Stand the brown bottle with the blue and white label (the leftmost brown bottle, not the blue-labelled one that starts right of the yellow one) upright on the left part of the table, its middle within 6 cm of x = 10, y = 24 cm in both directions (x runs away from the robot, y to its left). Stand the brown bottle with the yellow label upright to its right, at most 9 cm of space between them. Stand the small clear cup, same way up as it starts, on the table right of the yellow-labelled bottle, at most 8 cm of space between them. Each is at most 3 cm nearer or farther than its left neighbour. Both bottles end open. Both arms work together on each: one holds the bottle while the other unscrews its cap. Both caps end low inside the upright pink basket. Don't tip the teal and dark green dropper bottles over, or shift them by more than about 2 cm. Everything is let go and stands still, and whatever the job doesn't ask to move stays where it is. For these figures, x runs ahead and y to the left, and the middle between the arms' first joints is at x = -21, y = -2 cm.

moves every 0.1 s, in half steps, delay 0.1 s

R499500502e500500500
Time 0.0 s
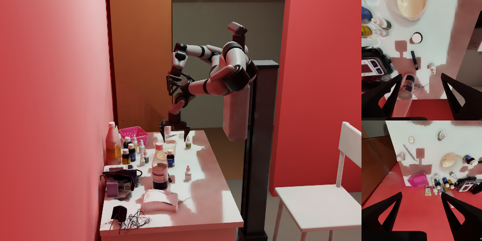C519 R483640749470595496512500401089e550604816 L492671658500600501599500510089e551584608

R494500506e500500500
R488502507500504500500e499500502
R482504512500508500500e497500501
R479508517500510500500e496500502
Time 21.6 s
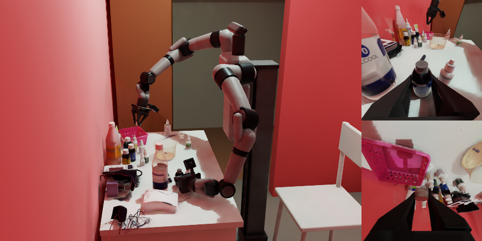C519 R439680736475594477564498423027e507585785 L496702632443516581582499558038e562626610

R472522539504518498490
R480518523501514498490
R479516522501514498490
R472518532503516499490
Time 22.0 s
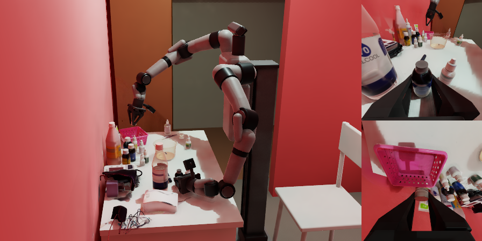C519 R432682743473595482554499416027e505588783 L496702632443516581582500558038e562627610

R480518530502512497490
R488518518501510498490
R490514512501508498490
R491512511
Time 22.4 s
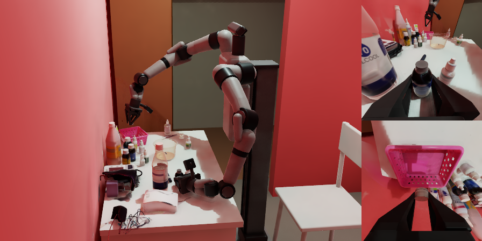C519 R428684748472595485546500411027e504590782 L496702632443515581582500557038e562627610

R491510511501506498490
R495510508
R496510509501504498490
R496510509
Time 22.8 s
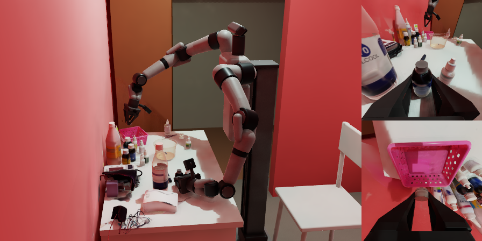C519 R426684750471595486543499410027e503591781 L496702632443515581582500557038e562627610

R495512511501504498490
R497510508
R501510503
R503508502
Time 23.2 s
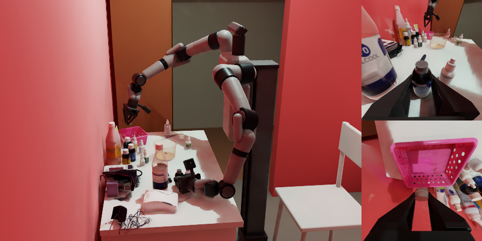C519 R425685751471595487541500409027e503592780 L496702632443515581582500557038e562627610

R502508501
R503508502
R503508502
R503506502
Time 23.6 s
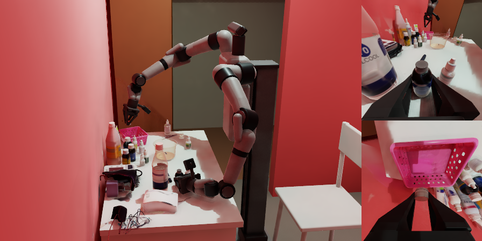C519 R425685751471595487541500409027e503592780 L496702632443515581582500557038e562627610

hold
hold
hold
hold
R501518498 L499500502500500500523
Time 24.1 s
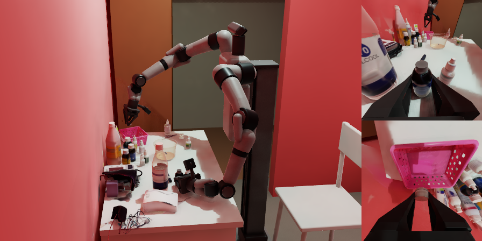C519 R425686751472595487541500409027e502593780 L496702632443515581582500557038e562627610

R503534499 L500500500500500500523
R508560495 L500500500500500500519
R506572494
R505564492
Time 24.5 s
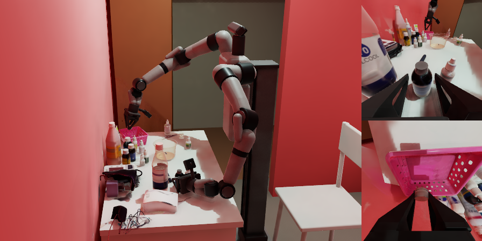C519 R426694752473595488541500409027e502597778 L496702632443515581582500557059e562627610

R504556491
R498552492
R497540493 L500490500
R502530494 L501478498
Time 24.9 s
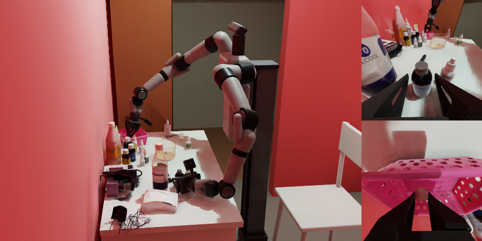C519 R427705752473595488541500409027e501604775 L496702632443515581582500557059e562626610

R495508492498500503514 L503452495
R492498495498500503513 L500430486
R494482498499502502511 L498418484
R497468498 L498418484
